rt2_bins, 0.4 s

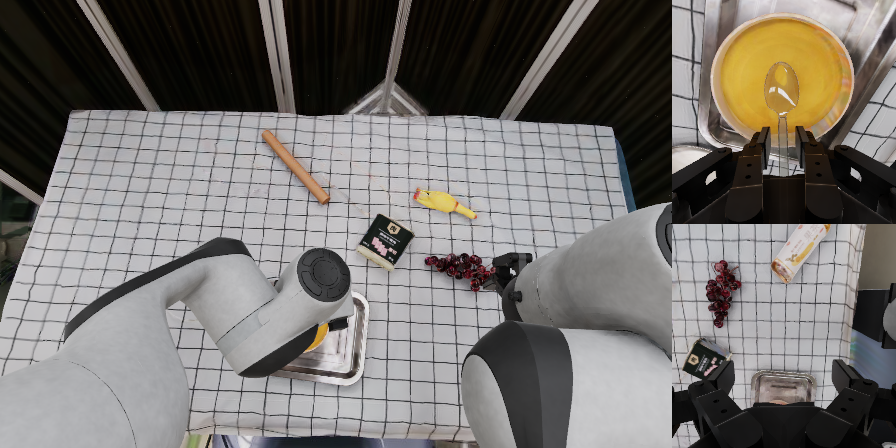R 331 -247 307, 1 2 -100, -100 0 -1, 85. L 342 70 80, -7 26 -96, -97 -24 0, 24. Camera 250 -26 858, 36 0 -93, 4 -100 2

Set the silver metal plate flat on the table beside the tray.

0 128 128 128 128 128 128 0 155 146 148 118 138 109 185
